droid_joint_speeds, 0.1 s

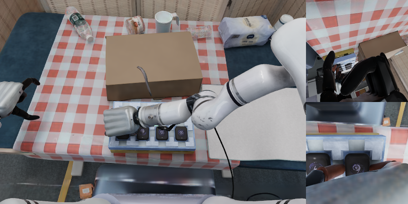R joints 84 -94 9 -91 -72 21 -56, 275 100 74, 0 1 -100, 1 100 1, 39, tips -5 90 127, -14 123 156, -17 76 90, -33 82 79, -47 83 64. L joints -12 -69 -2 -90 81 74 6, 353 380 132, 31 -66 -68, 94 9 34, 98, tips 32 70 140, 41 157 143, 33 86 79, 49 84 69, 60 88 52. Camera 13 15 723, 50 -2 -87, 0 -100 2

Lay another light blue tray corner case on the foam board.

[0.02, 0.28, 0.00, -0.26, 0.11, -0.01, -0.02, 0.81, 0.000, 0.000, 0.000, 0.000, 0.000, 0.000, 0.000, 0.000, 0.000, 0.000, 0.000, 0.000, 0.000, 0.000, 0.000, 0.00, 0.00, 0.00, 0.00, 0.00, 0.00, 0.00, 0.00, 0.000, 0.000, 0.000, 0.000, 0.000, 0.000, 0.000, 0.000, 0.000, 0.000, 0.000, 0.000, 0.000, 0.000, 0.000]
